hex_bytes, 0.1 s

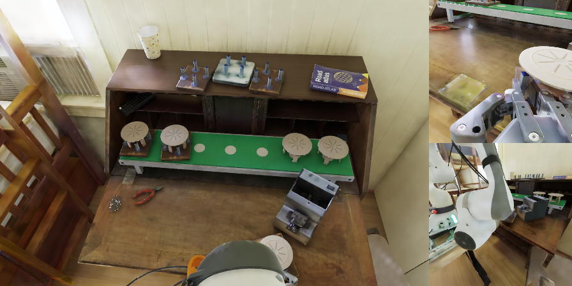R 110 898 252, -36 25 90, 93 -3 38, 17. Camera 947, -3 77 63, 100 4 0

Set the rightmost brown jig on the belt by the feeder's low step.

7D87FF80D80480C800FF2
